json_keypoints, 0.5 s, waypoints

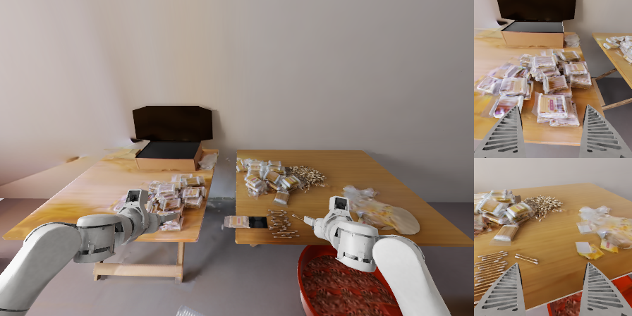R 542 -292 71, 73 -22 -65, -29 -96 0, 119. L 556 324 92, 76 3 -64, 4 -100 0, 119. Base. Camera 42 27 634, 87 1 -50, 0 -100 0
{"right": {"points": [454.4, -264.8, 148.8, 562.1, -225.1, 71.2, 522.0, -358.0, 71.6]}, "left": {"points": [464.1, 319.8, 168.8, 558.7, 254.8, 91.3, 552.7, 393.2, 91.7]}, "base": [0.0, 0.0, 0.000]}

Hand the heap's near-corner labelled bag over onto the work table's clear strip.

{"right": {"points": [454.4, -264.7, 148.7, 562.1, -225.0, 71.0, 521.9, -357.8, 71.4]}, "left": {"points": [464.0, 319.8, 168.7, 558.8, 254.8, 91.2, 552.7, 393.2, 91.7]}, "base": [10.0, -0.5, 0.000]}
